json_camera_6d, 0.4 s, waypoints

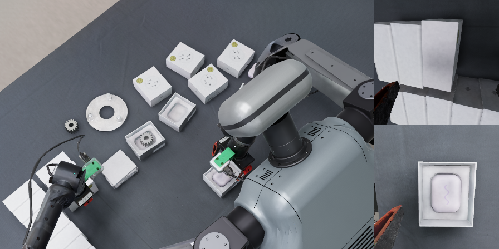R 116 123 1367, -25 60 76, -66 -68 32, 91. L -314 180 1292, -18 25 95, 68 73 -7, 91. Camera 1390, 0 -43 -90
{"right": {"position": [0.116, 0.123, 1.367], "rotation": [-0.709, 0.424, -0.564, -0.661, -0.680, 0.319], "gripper": 0.091}, "left": {"position": [-0.314, 0.180, 1.292], "rotation": [0.707, -0.640, 0.301, 0.685, 0.726, -0.066], "gripper": 0.091}}

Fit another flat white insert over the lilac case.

{"right": {"position": [0.116, 0.116, 1.357], "rotation": [-0.709, 0.428, -0.561, -0.660, -0.682, 0.314], "gripper": 0.091}, "left": {"position": [-0.314, 0.180, 1.292], "rotation": [0.708, -0.639, 0.301, 0.684, 0.727, -0.066], "gripper": 0.091}}
